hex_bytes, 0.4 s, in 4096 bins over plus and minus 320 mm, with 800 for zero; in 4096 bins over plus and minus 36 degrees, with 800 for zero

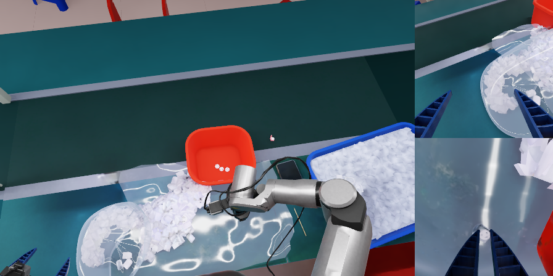R 110 1088 219, 0 100 0, -27 -1 96, 16. L -465 908 36, 18 57 80, 97 4 -25, 102. Camera 1115, 0 90 43, 100 0 0

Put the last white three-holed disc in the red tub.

80480862B7437CF6EFFFF800800800800800800000
